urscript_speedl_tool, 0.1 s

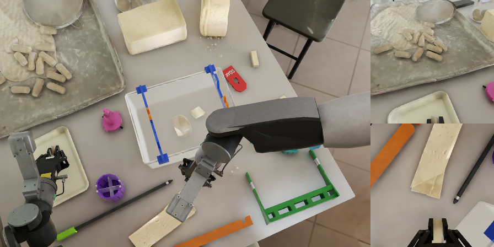R 16 903 167, -21 97 -11, -83 -12 55, 13. L -341 922 245, -14 64 76, 98 0 18, 13. Camera 968, 0 94 33, 100 0 0

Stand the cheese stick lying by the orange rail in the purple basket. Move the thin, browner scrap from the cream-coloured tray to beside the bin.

speedl(in_tool([0.068, 0.074, -0.025, -0.30, 0.46, 0.40]), a=5) # right
rq_move(216) # right
speedl(in_tool([0.000, -0.006, -0.006, -0.02, -0.01, -0.02]), a=5) # left
rq_move(228) # left
